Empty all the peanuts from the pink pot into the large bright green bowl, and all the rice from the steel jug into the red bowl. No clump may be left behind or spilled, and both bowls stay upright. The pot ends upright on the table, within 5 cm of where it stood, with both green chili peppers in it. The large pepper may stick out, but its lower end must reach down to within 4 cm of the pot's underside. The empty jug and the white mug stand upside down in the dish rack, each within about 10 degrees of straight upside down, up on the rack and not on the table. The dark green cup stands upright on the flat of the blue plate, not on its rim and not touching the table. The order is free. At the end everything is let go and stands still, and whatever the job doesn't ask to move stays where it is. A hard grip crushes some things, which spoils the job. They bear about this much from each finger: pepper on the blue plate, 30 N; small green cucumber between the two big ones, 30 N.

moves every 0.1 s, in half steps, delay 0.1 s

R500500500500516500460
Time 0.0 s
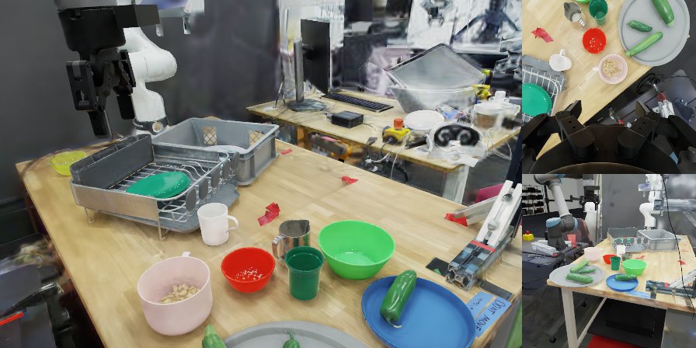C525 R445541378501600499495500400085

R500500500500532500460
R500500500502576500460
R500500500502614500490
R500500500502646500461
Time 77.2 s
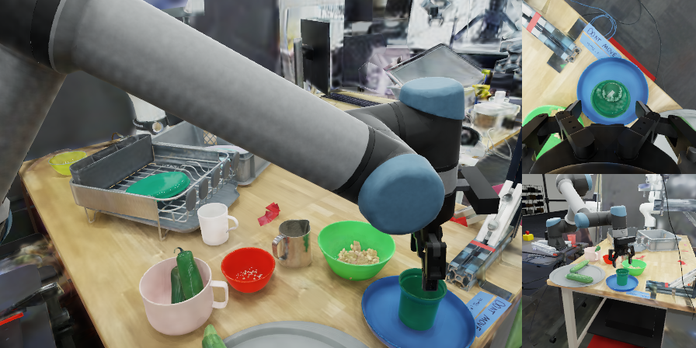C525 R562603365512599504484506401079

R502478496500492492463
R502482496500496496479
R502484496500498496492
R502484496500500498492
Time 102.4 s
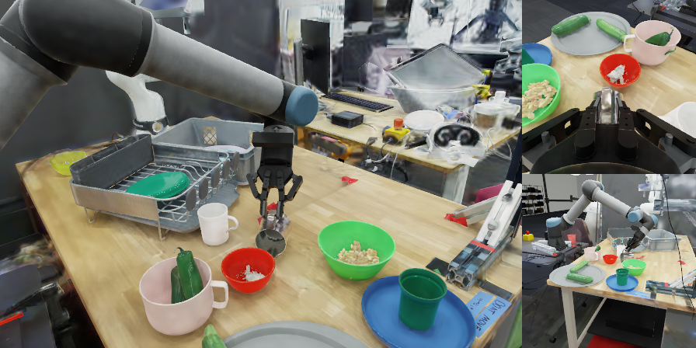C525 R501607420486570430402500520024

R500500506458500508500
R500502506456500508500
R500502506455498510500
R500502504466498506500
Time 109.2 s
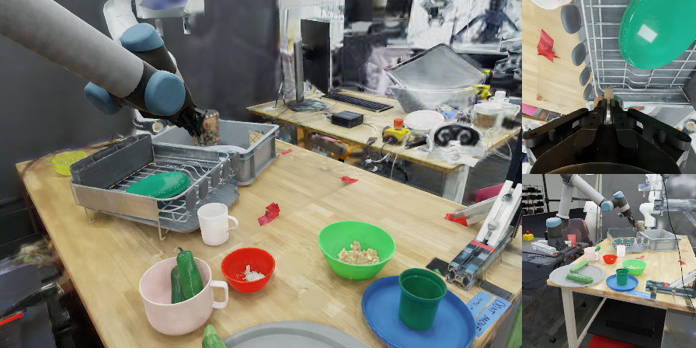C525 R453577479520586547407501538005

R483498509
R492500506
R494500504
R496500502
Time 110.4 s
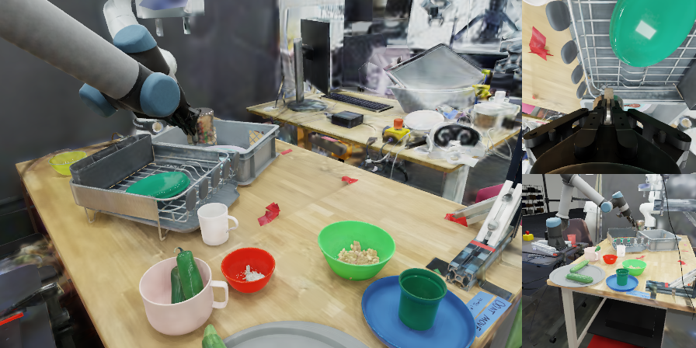C525 R450577480520585549408500538005

R504544502
R504550502
R502552500
R502554500
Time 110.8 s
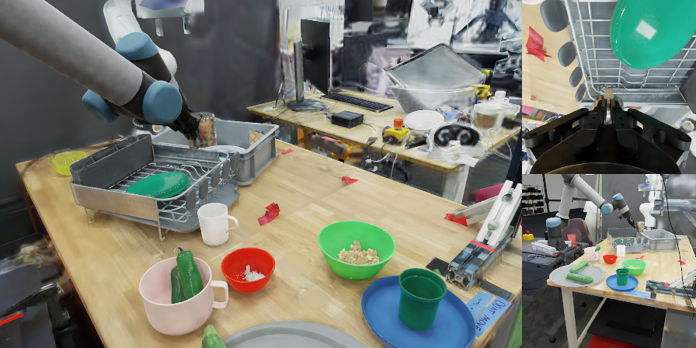C525 R450581481520585549408500538005

R502554500
R502554500
R502554500
R502554500
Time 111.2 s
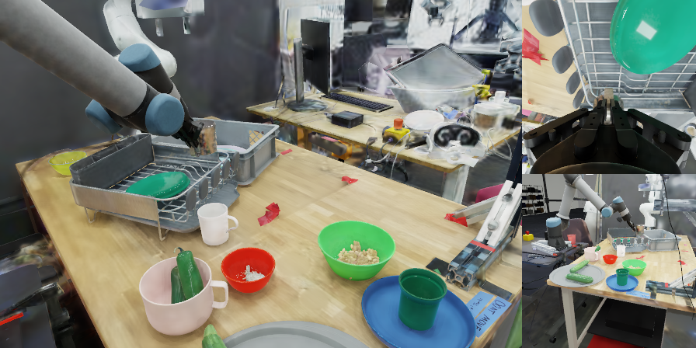C525 R450586481520585549408500538005

R500554498
R500556498
R500556498
R502556498
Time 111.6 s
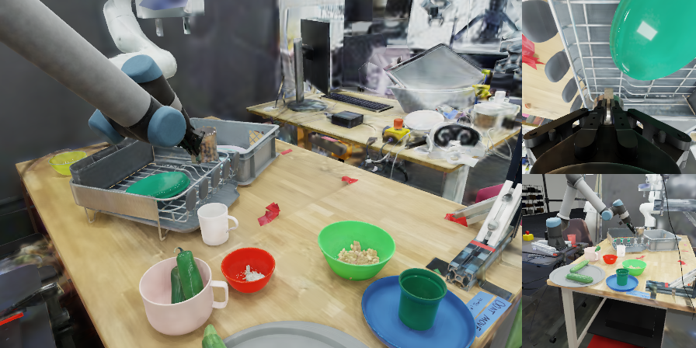C525 R450592481520585549408500538005

R502556500
R502554500
R502554500
R500554498
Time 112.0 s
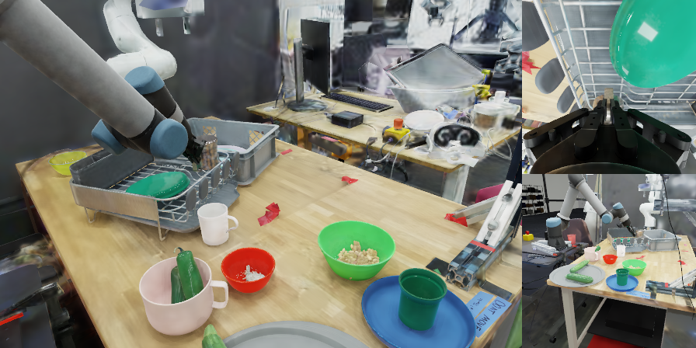C525 R450598481520585549408500538005

R500554498
R500550498
R500548498
R500540498
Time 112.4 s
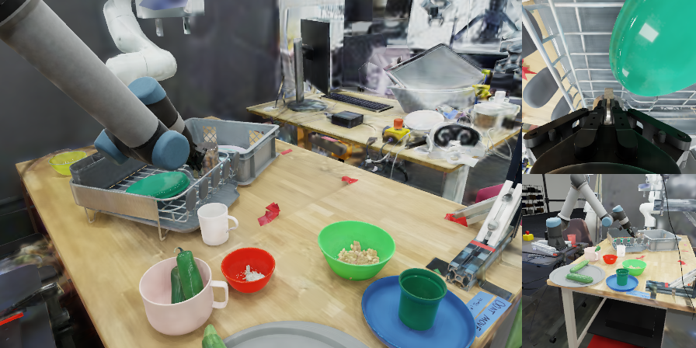C525 R450604481520585549408500538005

R500534498
R502528498
R502524498
R502518500
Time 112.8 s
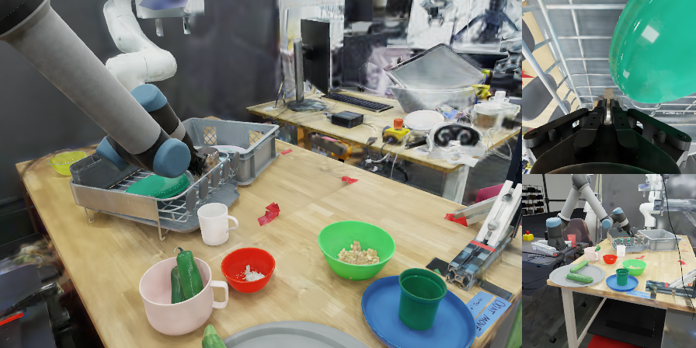C525 R450607481520585549408500538005

R502514500
R500510498500500500518
R500508498500500500518
R500506498500500500518
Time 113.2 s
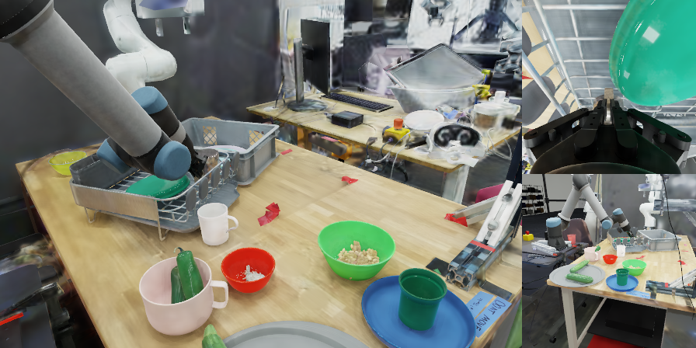C525 R450608481520585549408500538005

R500506498500500500518
R500500498500500502510
R502494500
R502482500
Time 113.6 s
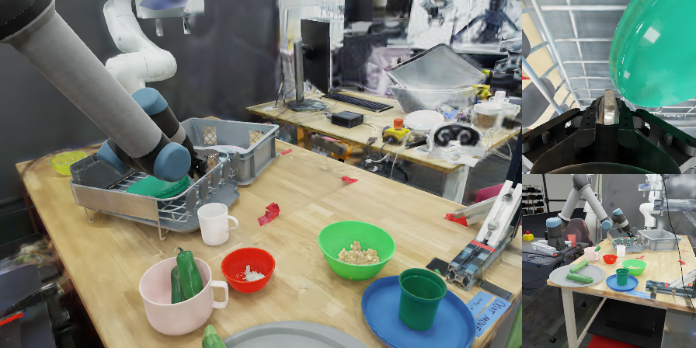C525 R450609481520585549408500538023

R500470500
R502458502
R502448502
R502444502
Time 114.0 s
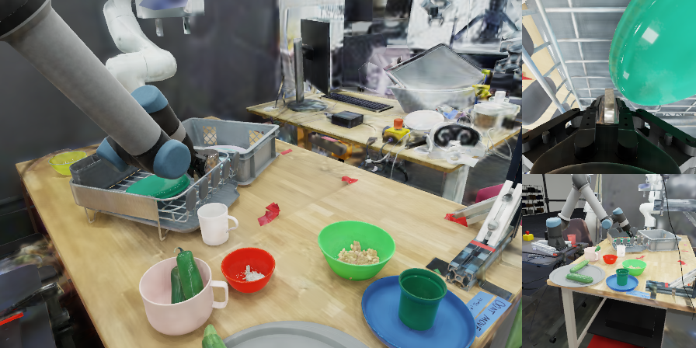C525 R450607480520585549408500538023

R502442502
R502440502
R502440504
R504440504
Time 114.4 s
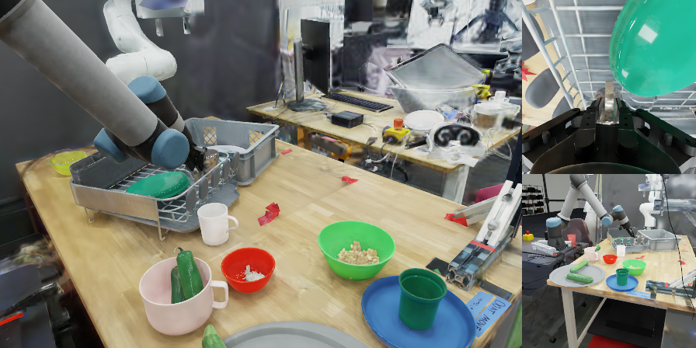C525 R450602480519585548408499538023

R504438504
R502438504
R502438502
R502438502500502502500
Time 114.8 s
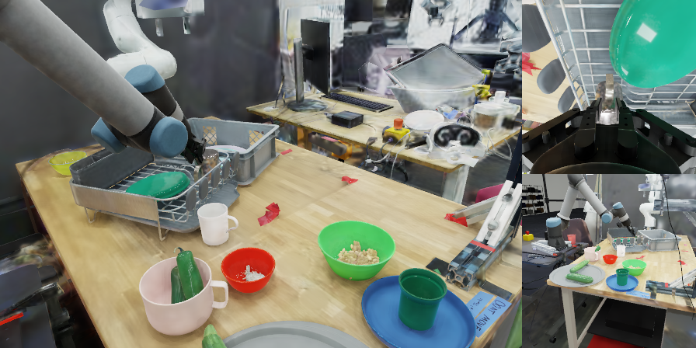C525 R450596480519585548408499538023

R502440502500504504500
R502440502495512514500
R502440502491520524500
R500440502486530533500
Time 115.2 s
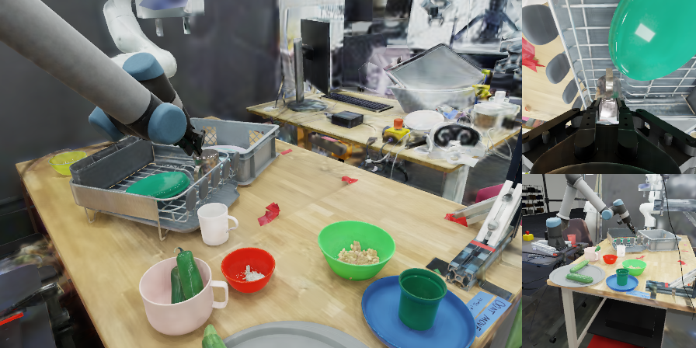C525 R450590480518586547408498540023

R500440500484536539500
R498438500482540543500
R498438500482542545500
R498438498479544547500
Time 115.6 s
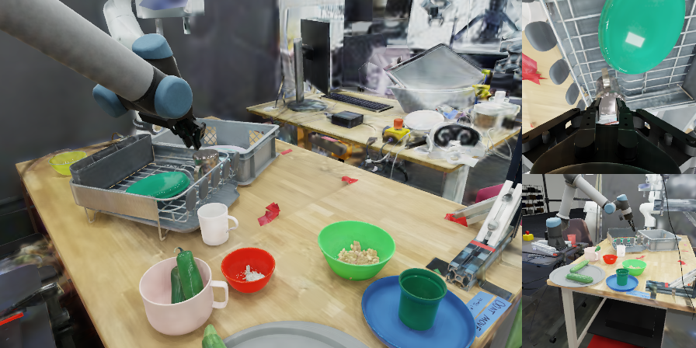C525 R450585480510591539416487552023

R498438498479544547500
R498436498479544549500
R498436500479544549500
R498438500479544549500
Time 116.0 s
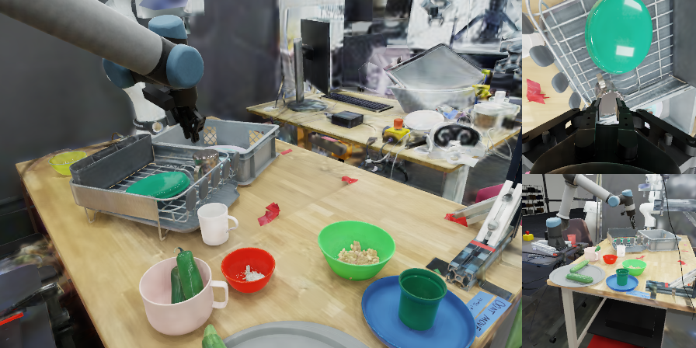C525 R450579480498595530430477568023

R498442500479542547500
R498450500484536541508
R498458500486530533508
R498470500491522524508
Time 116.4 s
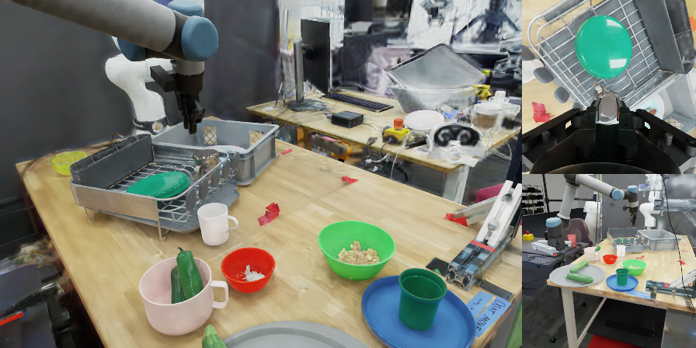C525 R449573480484596523448472580023

R498478500493514516508
R500486500498508508500
R500490500
R500492500
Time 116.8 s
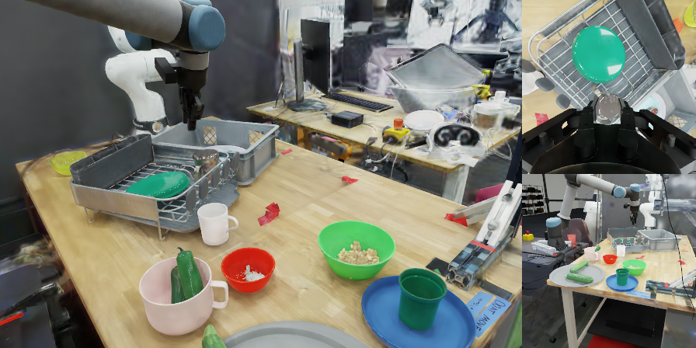C525 R449570480478595522456471585031

R500494500
R500494500
R500494500
R500494500
R500496500
R500496500
hold
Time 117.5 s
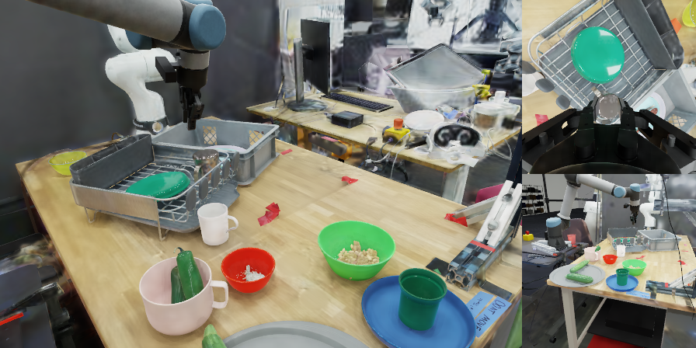C525 R449570480478595522457470585031

hold
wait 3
R521524479493508510500
R568576422480530533500
R621640342462558566500
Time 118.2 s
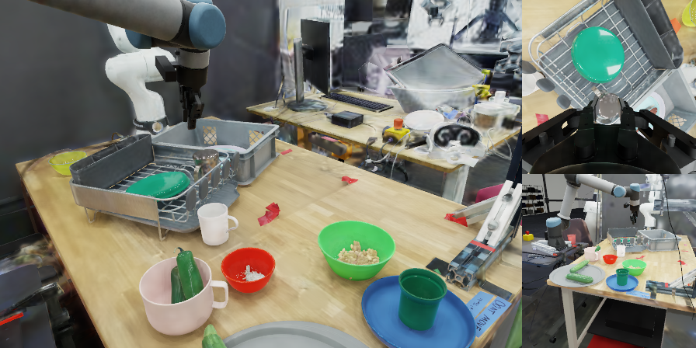C525 R450570479477595522458470586031

R612632352465556562500
R633664291457578586500
R597622337468562568500
R601632297463578586500
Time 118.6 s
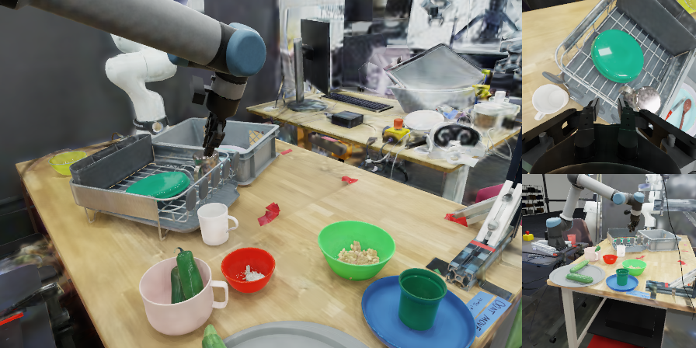C525 R464585461458589516486476596031

R590624289465582594500
R565598329472568577500
R550578356478558567500
R529550407486538543500
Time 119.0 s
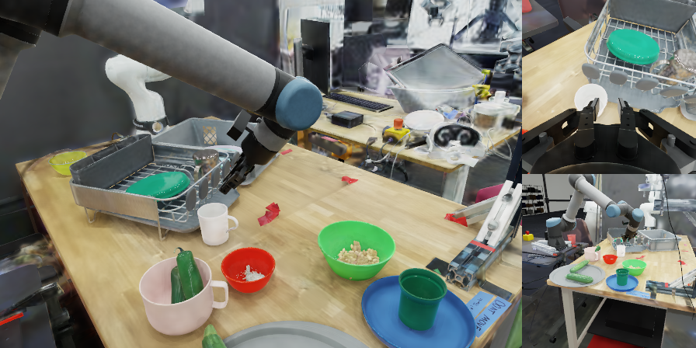C525 R475599438436574521522491597031

R515532445493524528500
R506520470495512516500
R499514486497506510500
R496510492498502506500
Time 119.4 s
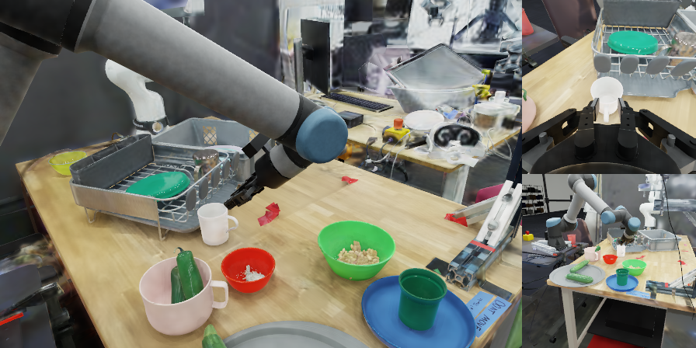C525 R479603430429566527535499594031

R496510496
R496508498
R496506500
hold
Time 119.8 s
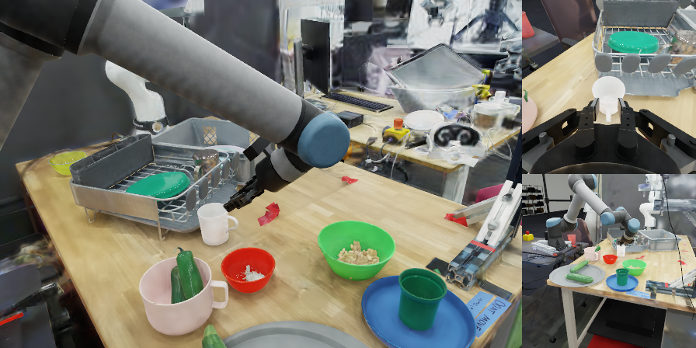C525 R478604429428564527536500593031

hold
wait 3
R500510500
R502522500
R502532500
